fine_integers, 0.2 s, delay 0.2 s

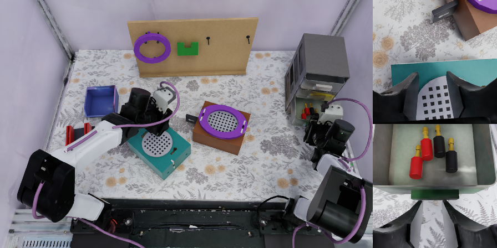R 314 -418 83, 87 -12 -48, -14 -99 0, 27. L 318 113 125, 54 -51 -67, -68 -73 1, 38. Camera -173 12 972, 50 2 -87, 1 -100 -2
31399,-41830,8258,26367,-1895,15686,2685,31824,11303,12518,24366,-9577,10875,3797

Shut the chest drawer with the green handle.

38393,-43076,9456,25353,-2087,16958,2670,31803,11313,12500,24374,-9578,10859,3838
